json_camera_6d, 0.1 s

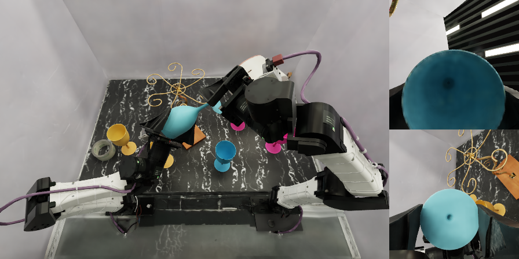R 50 -82 484, -41 -58 70, 64 36 68, 75. L -42 -35 539, 35 -94 7, -71 -31 -64, 88. Camera 852, -3 -51 -86
{"right": {"position": [0.050, -0.082, 0.484], "rotation": [0.646, -0.729, -0.225, 0.642, 0.360, 0.677], "gripper": 0.075}, "left": {"position": [-0.042, -0.035, 0.539], "rotation": [-0.617, -0.176, 0.767, -0.706, -0.307, -0.638], "gripper": 0.088}}

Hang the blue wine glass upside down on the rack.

{"right": {"position": [0.056, -0.085, 0.485], "rotation": [0.609, -0.739, -0.289, 0.688, 0.310, 0.657], "gripper": 0.056}, "left": {"position": [-0.065, -0.013, 0.573], "rotation": [-0.627, -0.188, 0.756, -0.679, -0.344, -0.648], "gripper": 0.088}}
